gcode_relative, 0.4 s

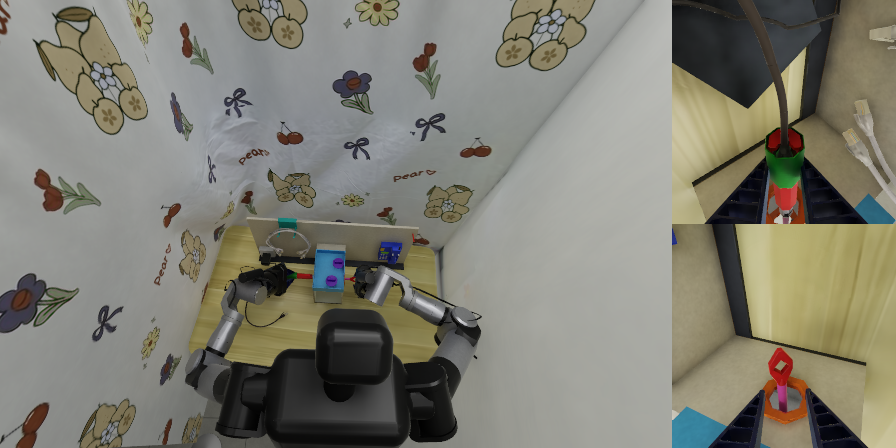R 442 -74 127, 42 15 -89, -91 4 -42, 34. L 473 184 89, 54 -41 -74, 80 -2 59, 26. Camera -82 22 1413, 52 -1 -85, 2 -100 2

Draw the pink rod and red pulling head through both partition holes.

T1 G91 G1 X0.0 Y0.0 Z0.0 A0.0 B0.0 C0.0 S34.0
T2 G91 G1 X-1.0 Y-21.3 Z-0.4 A0.0 B-0.1 C0.0 S0.0
